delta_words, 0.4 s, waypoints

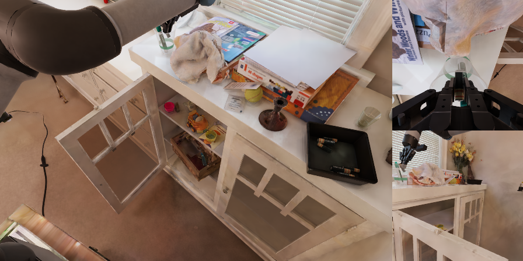R -113 490 876, -26 94 20, -62 0 -79, 13. Camera 993, 0 80 60, 100 0 0

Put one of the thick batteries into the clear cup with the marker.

R left 4 down 16 away 4 open 13
